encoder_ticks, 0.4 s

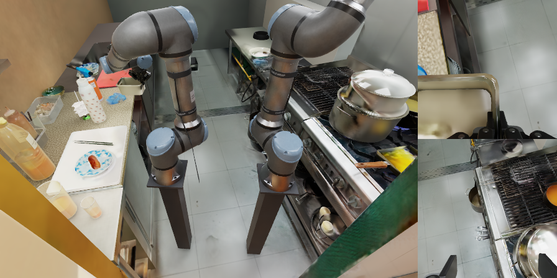R joints 24 -88 27 -41 -64 -64, 377 -469 729, 48 0 -88, 2 -100 0, 88. L joints -49 -96 -113 -43 84 39, 534 497 182, 30 12 -95, 4 -99 -11, 8. Camera -593 0 800, 72 7 -69, 7 -100 -2
2323,1047,2353,1578,1318,1319,88,1489,952,759,1563,3001,2486,8

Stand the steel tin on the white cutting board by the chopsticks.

2323,1047,2353,1578,1318,1319,88,1485,1099,555,1619,2996,2501,0
